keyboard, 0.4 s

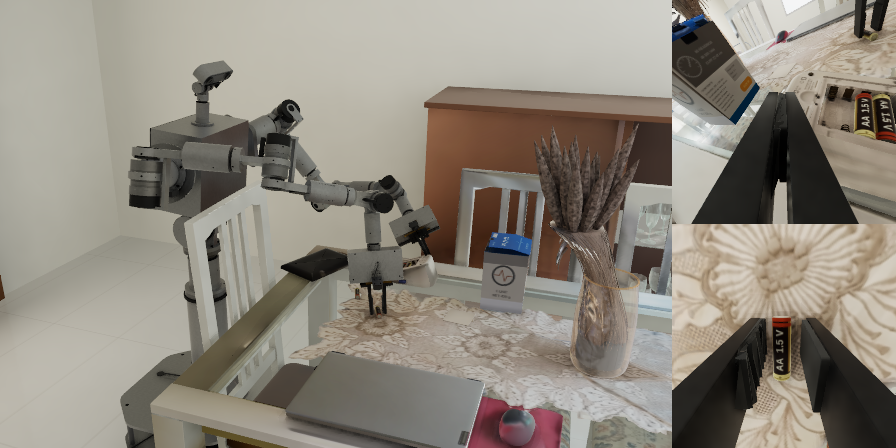R 113 809 1556, 7 98 -17, -100 7 -4, 25. L 274 750 1829, 19 29 -94, -90 43 -5, 0. Camera 836, 0 34 94, 100 0 0

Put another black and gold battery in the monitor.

R> f7 x1 L> f3 i1
